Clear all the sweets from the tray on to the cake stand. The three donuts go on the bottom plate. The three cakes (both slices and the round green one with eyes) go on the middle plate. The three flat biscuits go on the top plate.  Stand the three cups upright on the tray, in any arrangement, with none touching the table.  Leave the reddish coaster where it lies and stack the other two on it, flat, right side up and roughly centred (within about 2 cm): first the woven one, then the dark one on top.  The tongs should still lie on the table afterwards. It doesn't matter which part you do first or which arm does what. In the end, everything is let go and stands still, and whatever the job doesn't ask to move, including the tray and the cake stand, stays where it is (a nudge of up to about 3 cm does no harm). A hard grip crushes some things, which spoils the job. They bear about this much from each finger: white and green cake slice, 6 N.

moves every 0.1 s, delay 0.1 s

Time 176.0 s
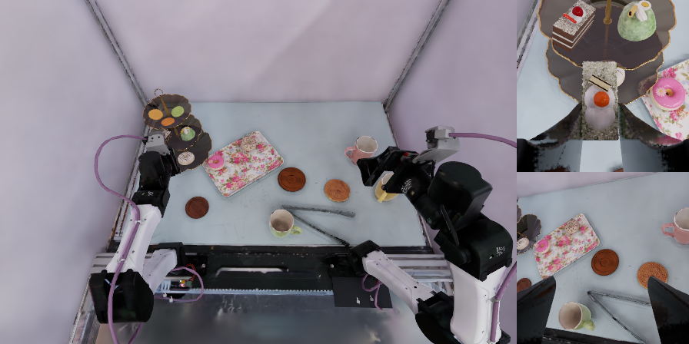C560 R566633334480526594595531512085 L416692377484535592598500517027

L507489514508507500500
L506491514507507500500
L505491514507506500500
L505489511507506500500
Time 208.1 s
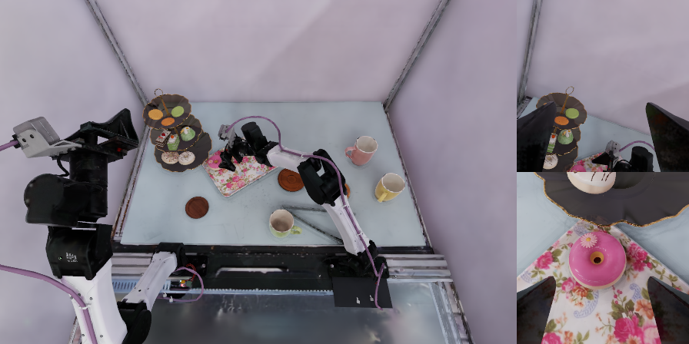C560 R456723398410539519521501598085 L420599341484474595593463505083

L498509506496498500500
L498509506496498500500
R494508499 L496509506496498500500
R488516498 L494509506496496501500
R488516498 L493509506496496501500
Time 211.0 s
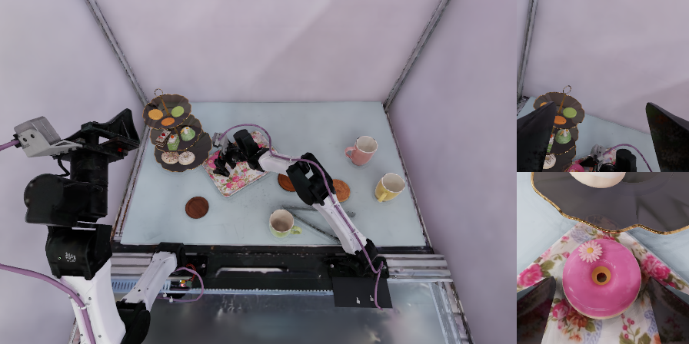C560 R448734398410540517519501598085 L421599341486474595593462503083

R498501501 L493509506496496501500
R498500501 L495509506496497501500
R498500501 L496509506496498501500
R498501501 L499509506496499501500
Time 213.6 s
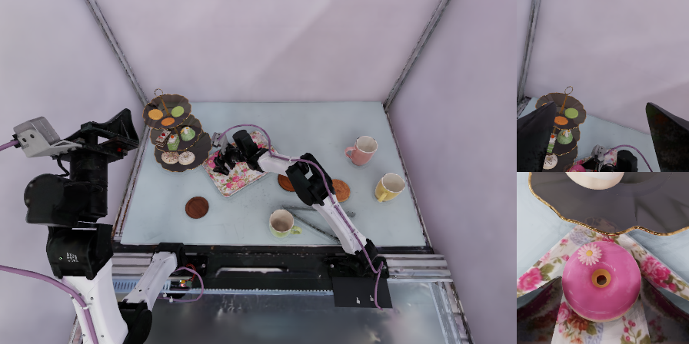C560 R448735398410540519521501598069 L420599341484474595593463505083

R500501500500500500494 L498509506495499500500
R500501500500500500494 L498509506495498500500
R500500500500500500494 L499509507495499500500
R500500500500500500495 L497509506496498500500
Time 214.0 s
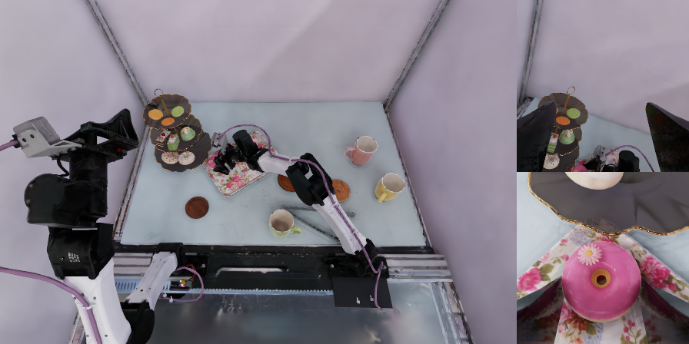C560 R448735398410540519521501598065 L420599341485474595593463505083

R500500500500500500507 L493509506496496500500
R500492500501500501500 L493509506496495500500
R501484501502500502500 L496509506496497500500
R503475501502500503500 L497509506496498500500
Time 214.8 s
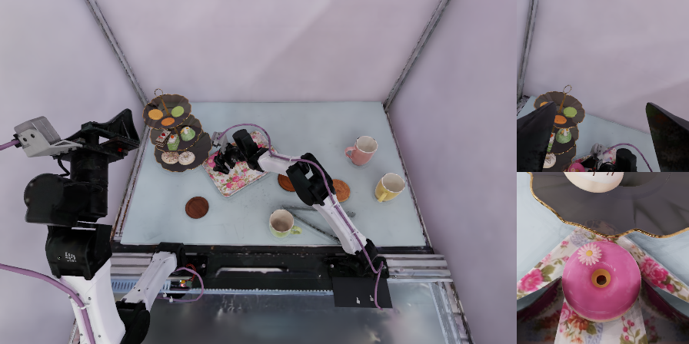C560 R448732398410539519521501598065 L420599341485474595593463505083

R517439497503511504500 L498508506496499500500
R517457497504518506500 L499508506496499500500
R515473499504523507500 L498508506496499500500
R512484498504525509500 L498509506496498500500
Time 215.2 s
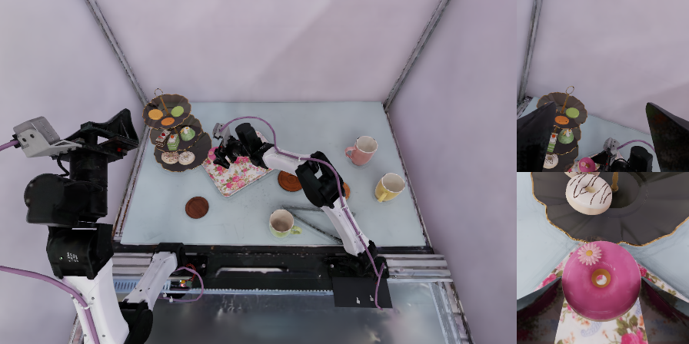C560 R452719398411536529531499595065 L420599341484474595593463505084

R510485497505525511500 L496508506496498500500
R503479505506523513500 L497509506496498500500
R498470514507520514500 L496508506496497500500
R493464520507516514500 L498508506496498500500
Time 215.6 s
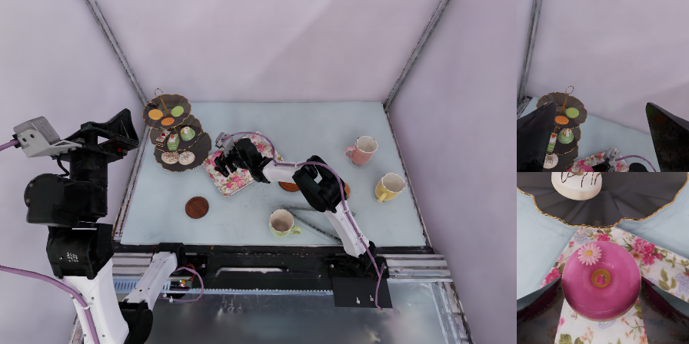C560 R453724394417533545548500588065 L420599341484474595593463505084

R496471517506512510500 L497508506496498500500
R496480514504508507500 L494508506496496501500
R495488512503505505500 L493508506496496501500
R493494510502503503500 L494508506496497501500
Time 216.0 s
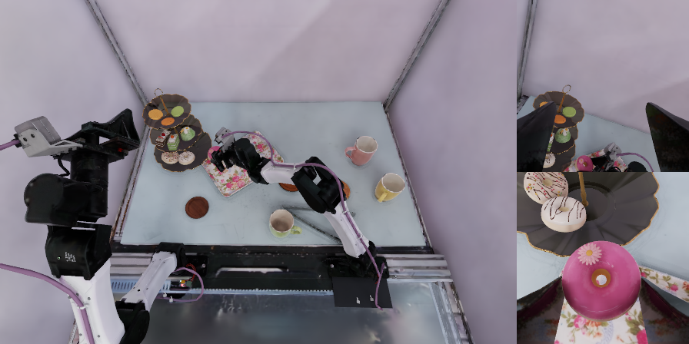C560 R451717398420524555557500582065 L420600341485474596593462504084

R493498509501503502500 L495508506496497501500
R493498508 L499508506496499501500
R494497506 L501509506496500500500
R497497504 L499509506496499500500
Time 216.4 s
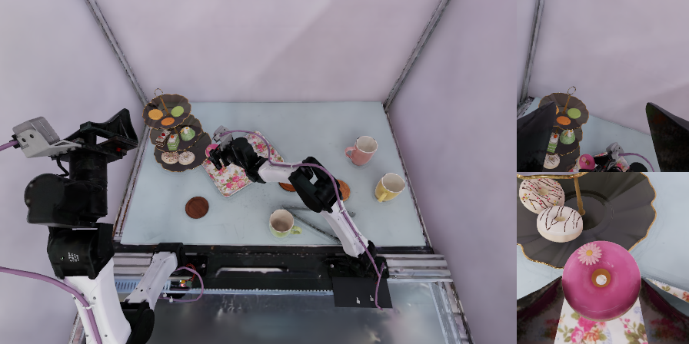C560 R448717401420522556558500582065 L420599341484474595593463505084

R500498502 L494509506496496500500
L493508506496496500500
L494508506496496500500
L495508506496497500500
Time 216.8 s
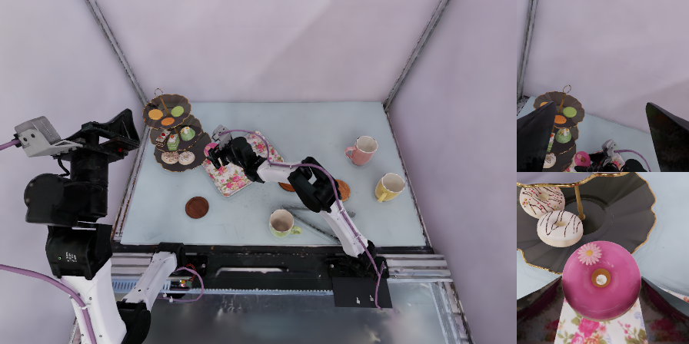C560 R448717401420521557558500582065 L420599341485474595593463504084

L497509506496498500500
L496508506496497500500
L497508506496498500500
L496508506496497500500
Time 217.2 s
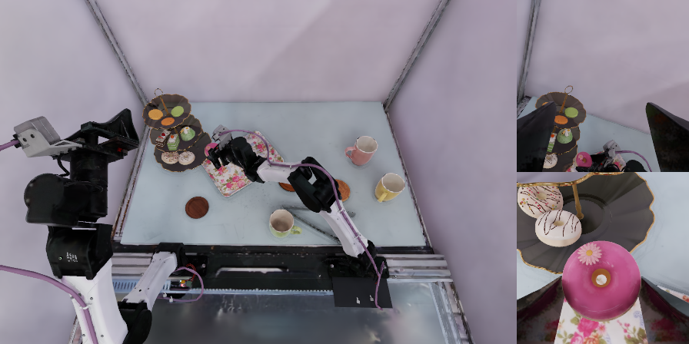C560 R448717401421522557559500581065 L420599341485474595593463504084

L495508506496497501500
R500498500 L495508506496497501500
R500498500 L495508506496497501500
R500498500 L497508506496498501500
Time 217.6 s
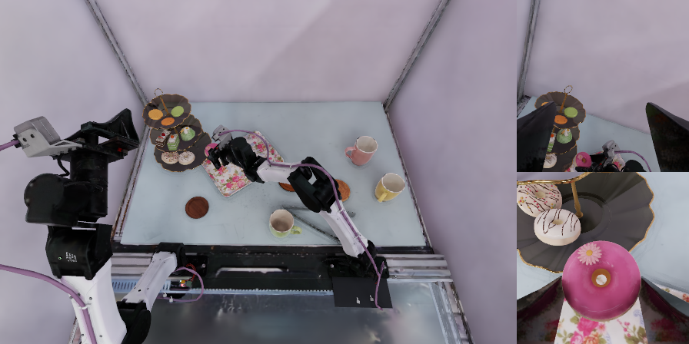C560 R448718401421522558559500581065 L420599341484474595593463505084

R500498500 L498508506496499501500
R500497500 L498508506496499500500
R500498500 L498508506496498500500
R500498500 L498508506496499500500
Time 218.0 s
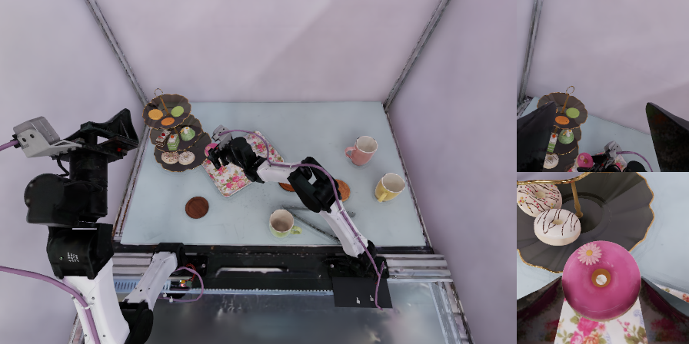C560 R448718401421522558559500581065 L419599341484474595593463506084

R500498500 L498508506496498500500
R500498500 L495508506496497500500
R500498500 L495508506496497500500
R500498500 L495508506496497501500
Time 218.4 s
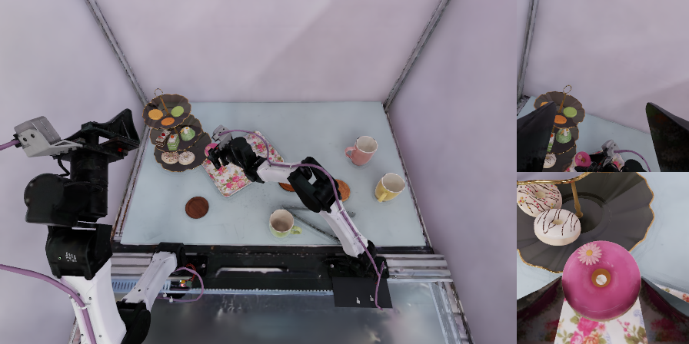C560 R448718401421522558559500581065 L420599341485474595593463504084

R500498500 L496508506496498501500
R500498500 L498508506496499501500
R500498500 L498508506496499500500
R500498500 L499509506496499500500
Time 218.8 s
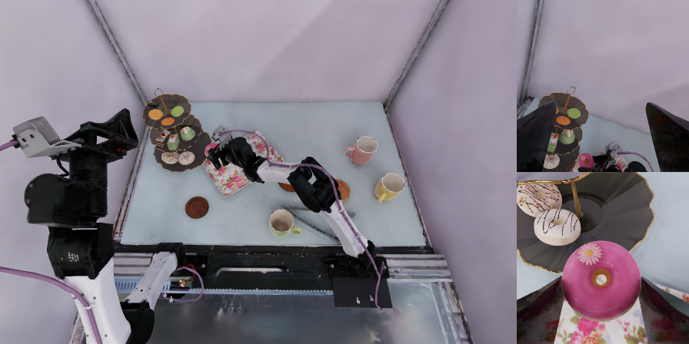C560 R448718401421522558559500581065 L419599341484474595593463506084

R500498500 L499509506496499500500
R500498500 L498509506496498500500
R500498500 L496509506496497500500
R500498500 L494509506496496500500
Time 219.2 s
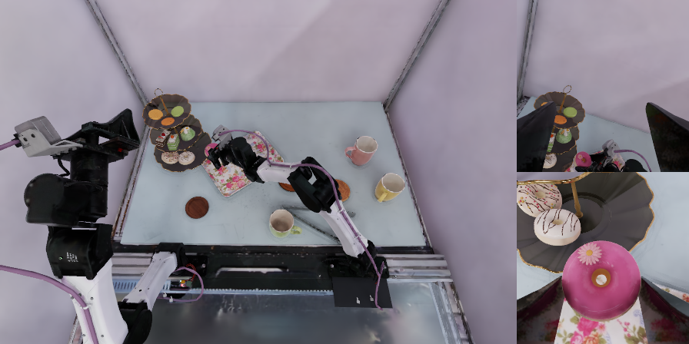C560 R448718401421522558559500581065 L421599341486474596593463503084

L493508506496495501500
L493508506496496501500
R500498500 L494508506496496501500
L495508506496497501500
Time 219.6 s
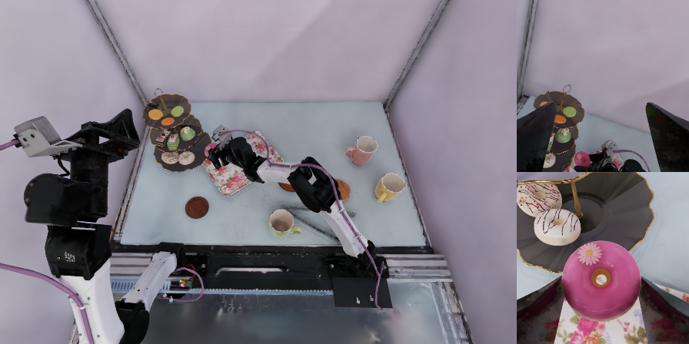C560 R448718401421522558559500581065 L420600341485474595593462505084

L498508506496498501500
L497508506496498501500
L497508506496498501500
L495508506496497501500
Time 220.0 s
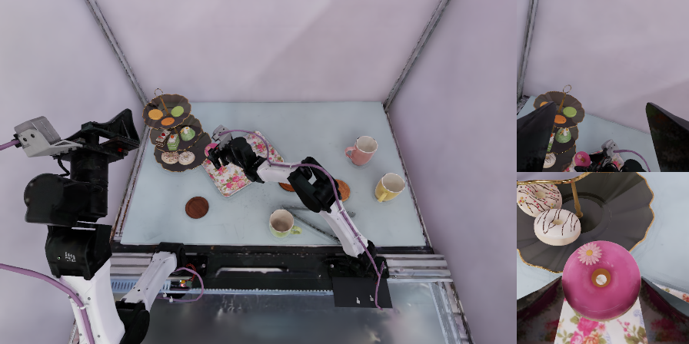C560 R448718401421522558559500581065 L420600341485474595593462504084

L495508506496497501500
L497508506496498501500
L498508506496499501500
L498508506496499501500
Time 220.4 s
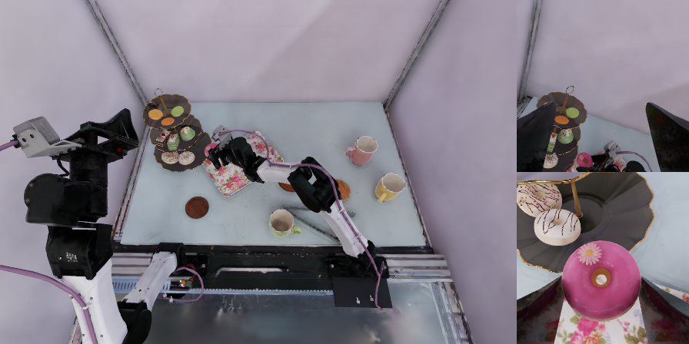C560 R448718401421522558559500581065 L419599341484474595593463506084

L498508506496499500500
L499508506496499500500
L499508506496499500500
L498509506496499500500
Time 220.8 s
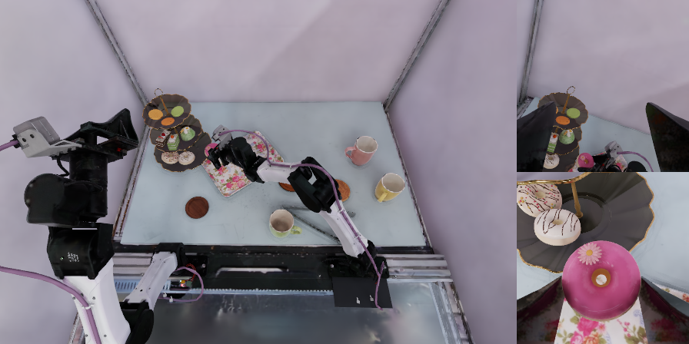C560 R448718401421522558559500581065 L420599341484474595593463505084

L496509506496497500500
L495508506496497500500
L496508506496498500500
L495509506496497500500
